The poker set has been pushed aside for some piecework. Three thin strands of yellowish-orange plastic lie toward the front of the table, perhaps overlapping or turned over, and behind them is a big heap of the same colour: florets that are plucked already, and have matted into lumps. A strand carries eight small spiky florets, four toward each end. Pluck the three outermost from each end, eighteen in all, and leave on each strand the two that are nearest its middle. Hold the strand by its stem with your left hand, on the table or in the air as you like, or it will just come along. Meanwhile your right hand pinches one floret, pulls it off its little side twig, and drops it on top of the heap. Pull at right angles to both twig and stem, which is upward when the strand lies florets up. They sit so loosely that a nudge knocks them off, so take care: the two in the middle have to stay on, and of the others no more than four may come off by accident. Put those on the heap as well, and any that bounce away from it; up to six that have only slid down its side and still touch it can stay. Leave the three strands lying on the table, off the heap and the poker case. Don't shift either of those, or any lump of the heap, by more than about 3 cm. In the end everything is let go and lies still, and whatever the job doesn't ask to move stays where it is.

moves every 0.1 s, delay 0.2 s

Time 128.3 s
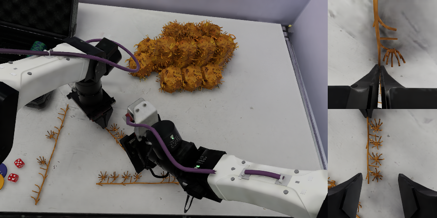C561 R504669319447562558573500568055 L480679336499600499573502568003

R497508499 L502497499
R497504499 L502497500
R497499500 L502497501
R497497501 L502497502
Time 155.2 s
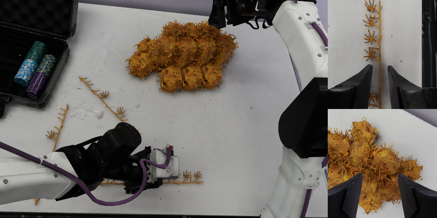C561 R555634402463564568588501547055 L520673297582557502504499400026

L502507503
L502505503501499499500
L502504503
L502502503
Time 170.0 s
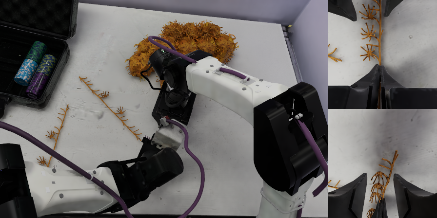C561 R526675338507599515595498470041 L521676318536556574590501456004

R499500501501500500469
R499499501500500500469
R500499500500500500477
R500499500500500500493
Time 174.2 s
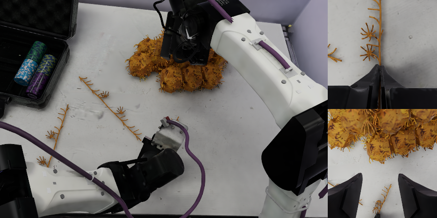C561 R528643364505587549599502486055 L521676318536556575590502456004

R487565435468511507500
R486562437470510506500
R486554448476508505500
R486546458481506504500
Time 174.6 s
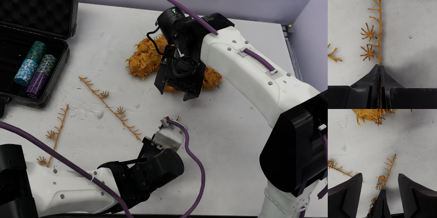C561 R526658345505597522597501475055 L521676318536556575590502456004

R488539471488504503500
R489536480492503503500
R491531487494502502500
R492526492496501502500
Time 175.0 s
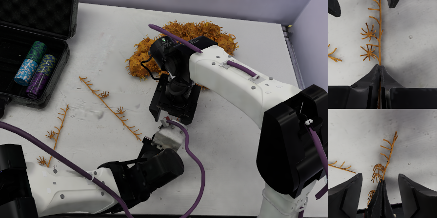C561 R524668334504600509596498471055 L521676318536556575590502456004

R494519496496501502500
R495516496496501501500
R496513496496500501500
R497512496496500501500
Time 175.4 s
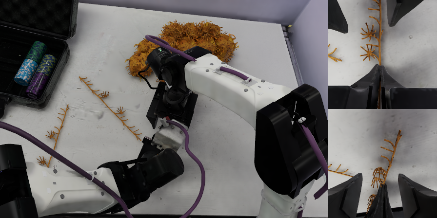C561 R524672333504600508595499470055 L521676318536556575590502456004

R497511496496500501500
R497511495496500501500
R498510495496500500500
R499507496
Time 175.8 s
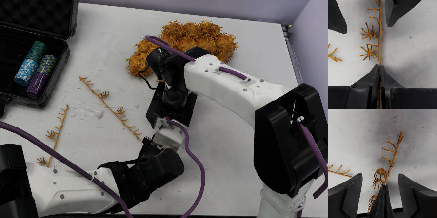C561 R523673333503600508595499470055 L521676318536556575590502456004

R499503498
hold
hold
hold
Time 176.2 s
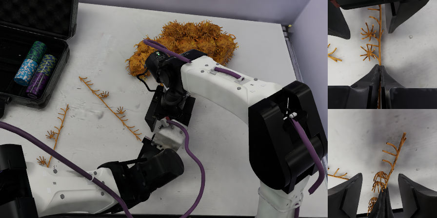C561 R523675332503600504595498470055 L521676318536556575590502456004

R500501500
R500502500
R500502500
R500502500
R500502500500500500485
R501502500500500500485
R501502500500500500489
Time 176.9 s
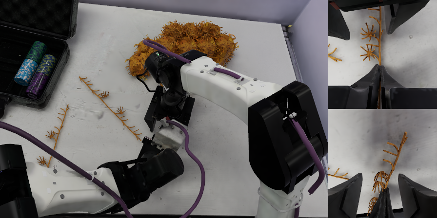C561 R522675332503600504595499470053 L521676318536556575590502456004

hold
hold
hold
hold
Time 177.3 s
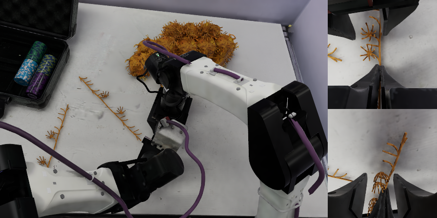C561 R522676331503600505595499470041 L521676318536556575590502456004

R501500500500500500469
R501500500500500500469
R501500500500500500478
R500500500500500500493
R500500500500500500493
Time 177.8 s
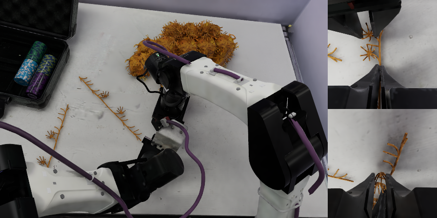C561 R522676331503600505595499470017 L521676318536556575590502456004

R501500500500500500493
R501497500
R501494500
R501491499
R501488499
R501483501
R502478502
R502472505501499499490
R503467508501498500490
R510461519504497499490 L500503500
R517459529507496499490 L499508498498501502497
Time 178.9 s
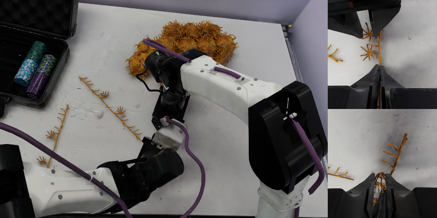C561 R523673332504600505595498470017 L521673318536554576590501457004

R527448543511495498490 L498512496497502503497
R535439557517495497490 L495514494495502506497
R540427573525495496490 L491519492494502508519
R543420586532496495490 L486526487493503512519
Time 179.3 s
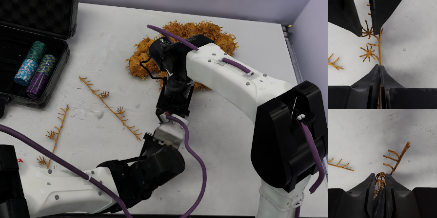C561 R526664335504600503596497474017 L525667322539546580591495458003

R542421589536495493490 L490516489495502508517
R535429576533493491490 L503494497
R526441573533492489490 L507485500502500497500
R520449579535492490490 L508482501502500496500
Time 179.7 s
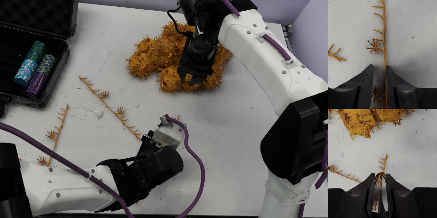C561 R537643361505594534597504475017 L519675318534558574590503456021

R518463583535493490490 L507478501502500497500
R519472586535495491490 L507474501502500497500
R517481576531496491490 L506474497499501499500
R514487565528497492490 L507473495497501500500
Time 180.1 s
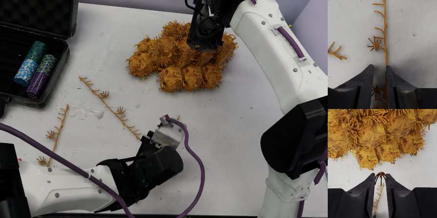C561 R541634380507581558599503484017 L518675317533559573590504456021

R510495545521498493490 L509471495489501502500
R508499531516498495490 L510469495483500503500
R507494523512500496490 L509471496476499505500
R507488518510500498490 L503479495470498509500
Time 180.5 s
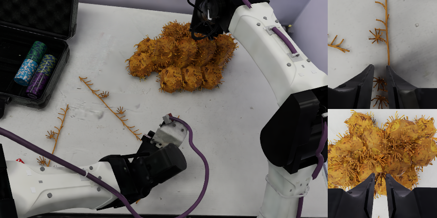C561 R542637392508570571599500489017 L519672314531569566588507453021

R507481516510501498490 L494491496466497514505
R507482514509502499490 L489505492462497518505
R507484512508502499490 L485512488461498520506
R507485511507502499490 L484511486461498520500
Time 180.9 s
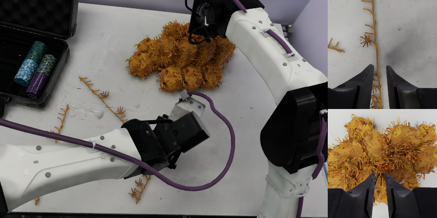C561 R542638394508568572599499490017 L523665316526583549588501452023

R507486509506502499490 L486510488465498518500
R505489506504501499490 L487512491469497516500
R502491503503500499539 L486514491476498513500
R500492501502500500539 L487514493482498511500
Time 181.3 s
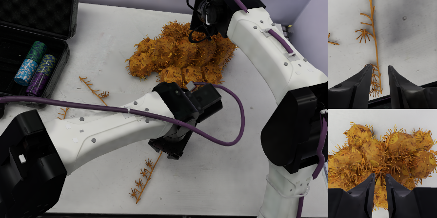C561 R544636396509565575599499488017 L523669315510598518589500454027

R499493500501500500533 L488506494489499507500
R499494500 L494498498494500503500
R498494499 L496494501
R498494499 L499493505
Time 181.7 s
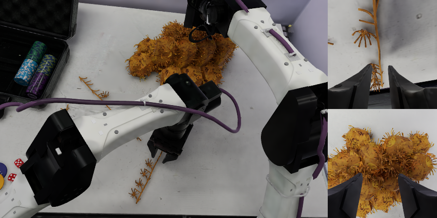C561 R545636397510564576599498488055 L520674313498600500589502455027

R498497498 L501496507
R499499498 L501497508
R499500498 L501498507
R500500498 L500500505
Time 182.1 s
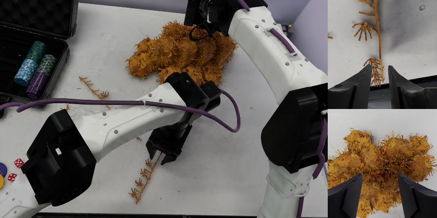C561 R544634397510563577599498488055 L519673312497600498589502455027

L500501502
hold
hold
hold
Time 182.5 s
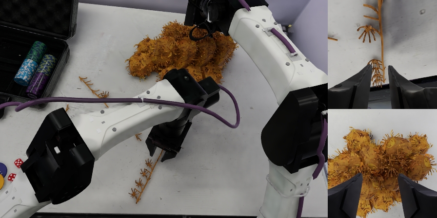C561 R545634397510564576599498488055 L519673314498600498589501455027

hold
hold
L504500504501498500500
L506502507502497499500
L507507507501497499500
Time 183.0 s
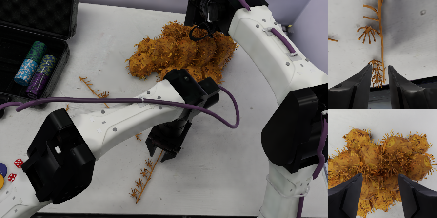C561 R545634397511564576599498488055 L519673314498600498589501455027

L503512505500496500500
L502514504500496501500
L500514503500497501500
L501512503501497500500
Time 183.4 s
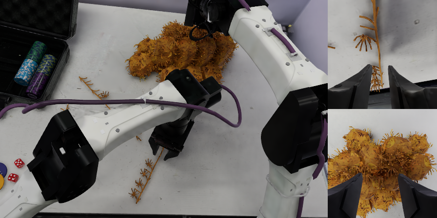C561 R545634397511564576599498488055 L521675315499600499589501455027

L501510503501497499500
L500511502501497500500
L498510501500497500500
L499506501500497500500
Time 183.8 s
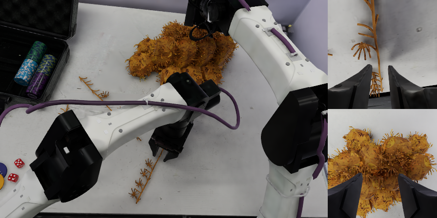C561 R545634397511564576599498488055 L521678315498600498590501456027

L499505501500497500500
L499503501501497500500
L499503501501497500500
L499503501501497500500
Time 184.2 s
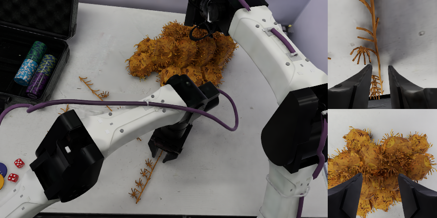C561 R545634397511564576599498488055 L521679315498600498590501456027

L499502501500497500500
hold
hold
L500501501
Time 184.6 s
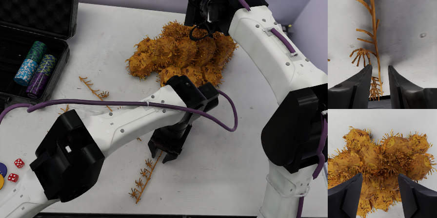C561 R545634397511564576599498488055 L521680315498600498590501456027

L500502501
L500502501
L500502501
L500502501501500500473
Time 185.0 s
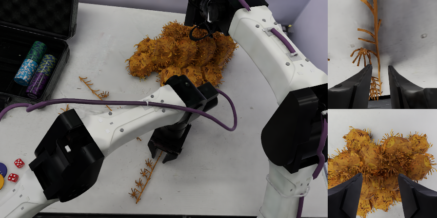C561 R545634397511564576599498488055 L521680315498600498591501458027

L500502502501500500473
L499502502501501500481
L497502501
L497502501
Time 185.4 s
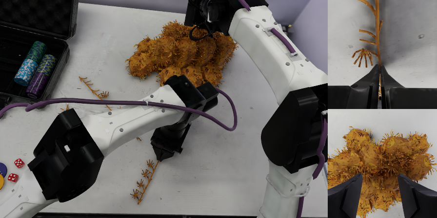C561 R545634397511564576599498488055 L522680315499600498591500459003

L497502501
L497497501
L497492501
L496487500500501502497
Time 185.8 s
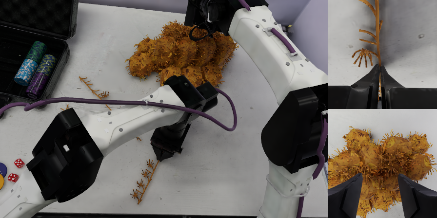C561 R545634397511564576599498488055 L521680315500600498591500459003

L496481500
L497473499
L499468497
L502468497499499499497
L504468498499497498497
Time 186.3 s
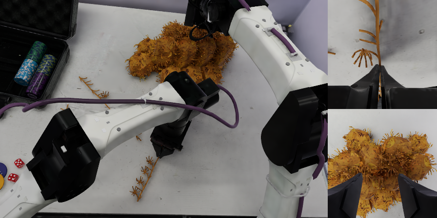C561 R545634397511564576599498488055 L521674317499600501591501459003

L500469496499490497497
L494469494499484496497
R501487495501500501500 L479476490496476499497
R503474489502500501500 L476471493498471496497
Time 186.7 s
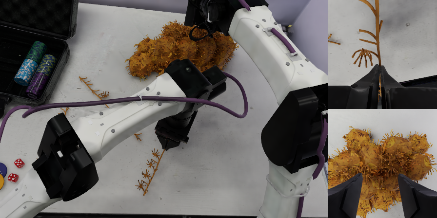C561 R545634397511564576599498488055 L522669317500600502593501463003

R503459479506499502500 L474469501501466494497
R503446470509497503500 L472474504502462494497
R495466454507491503500 L472481510502460494497
R485490445505486502500 L473486514502459495497
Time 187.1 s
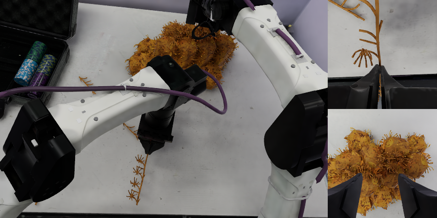C561 R546627393510562578599499488055 L509665315495600498599505491003

R476522433501480500500 L476488521502459495497
R469539428498476498500 L478487525503458495497
R466541426499475498500 L480487529504459494497
R465534427501475499500 L481489530504460494497
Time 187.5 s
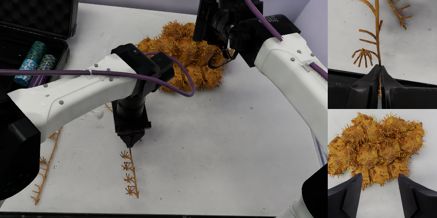C561 R543629371498561579600501501055 L497665321495600497595506530003

R460528430503475500500 L486495525504466494497
R456526431503475501500 L490502519503471495497
R451528434503475501500 L498509509502481495497
R448531434502475501500 L505512505502489495497
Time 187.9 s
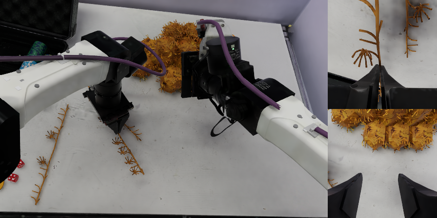C561 R533640345480562576597500526055 L489668329496600498579504561003

R446533434502476501500 L509512503503494495497
R445533435502476501500 L510512503503497495497
R450535440502478501500 L509511502502498496497
R456536447501480502500 L508510501501499496497
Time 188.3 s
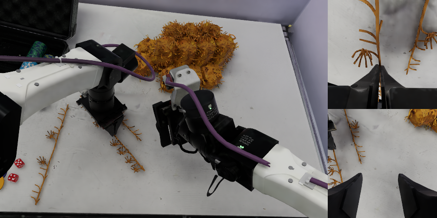C561 R517651322459562567585500553055 L487675329496600498573504568003

R471536464501486501500 L508507500500499497497
R481537477500491500500 L507507499
R489533492500496499500 L506504498
R492528499 L506503498
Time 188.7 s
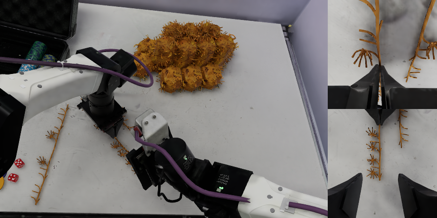C561 R507660307446562558573500568055 L487678329498600499573502568003

R494521503500500499500 L505502497
R496518502 L505500497
R498514501 L505500497
R500512500 L505500497
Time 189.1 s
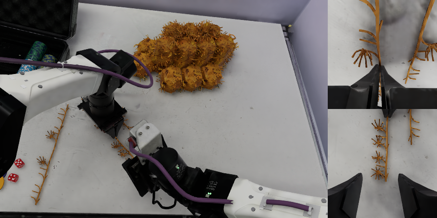C561 R505668306445562556572500570055 L488678329498600500573501568003

R500510500 L505500497
R501509500499500497500 L505500497
R502510499498500496500 L505499497
R502509499498500497500 L504497498
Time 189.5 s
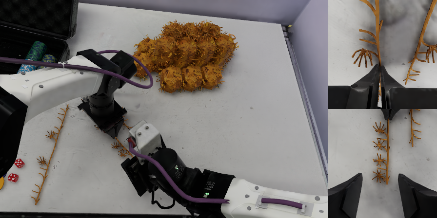C561 R505668307444561557572500570055 L488679329498600499573502569003

R501506499 L503497499
R501502500 L502497500
L501497501
L501497502
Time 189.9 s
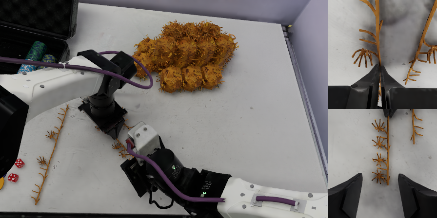C561 R505671306446563556572500570055 L488679329499600499572502569003

hold
hold
hold
hold
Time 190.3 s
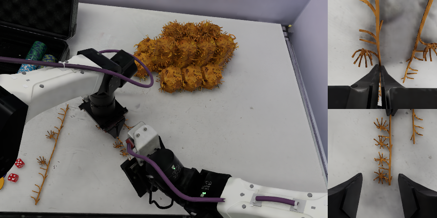C561 R505671306446563556572500570055 L489679330499600499572501569003

hold
R498502501
R496504503501500501500
R497508502
R497510502501500501500
R498507502
R499505501
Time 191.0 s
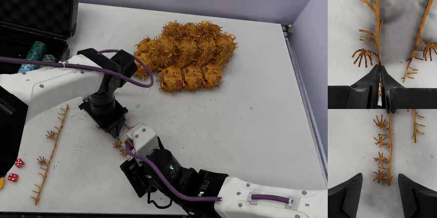C561 R505673306447564555572499570055 L489679329499600499572501569003

R499503501501500501486
R499501501501500501485
R500501501501500501489
hold
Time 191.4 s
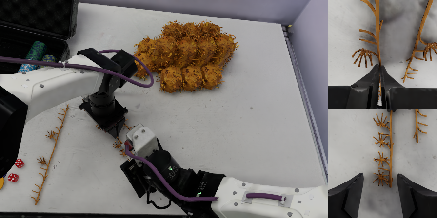C561 R505674306447564555572499570042 L489679329499600499572501569003

hold
hold
hold
R500501501500500500469
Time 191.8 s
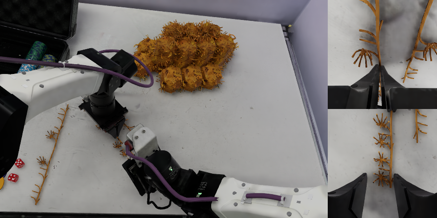C561 R505674306446563555572500570041 L489679329499600499572501569003

R500501501500500500469
R500501500500500499477
R500500500500500499493
R500500500500500499493
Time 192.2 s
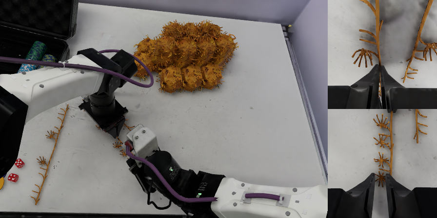C561 R505674307446563556572500570017 L489679330499600499572501569003

R501500500500500499493
R501498500
R502496500
R502492499
R503489499499500498490
R505482496
R506476494499498497490
R507463498499497498490 L498501501
R507452504499495499490 L496502503502500503497
